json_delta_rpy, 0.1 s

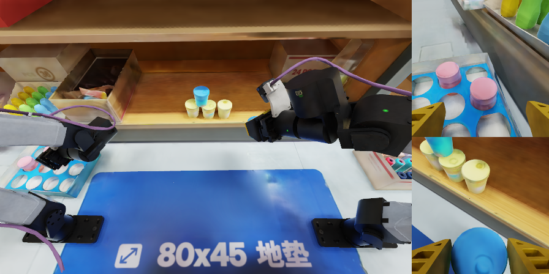R 237 -134 210, 66 45 -61, 57 -82 2, 47. L 220 487 102, 30 90 -31, 95 -31 1, 72. Camera -82 -3 555, 60 2 -80, 1 -100 -1

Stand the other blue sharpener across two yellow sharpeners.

{"right": {"position": {"x": 5.2, "y": 3.6, "z": 4.4}, "rotation": {"roll": 1.6, "pitch": -1.7, "yaw": 3.0}, "grip": 0.03}, "left": {"position": {"x": 0.1, "y": -0.4, "z": 0.3}, "grip": 0.78}}
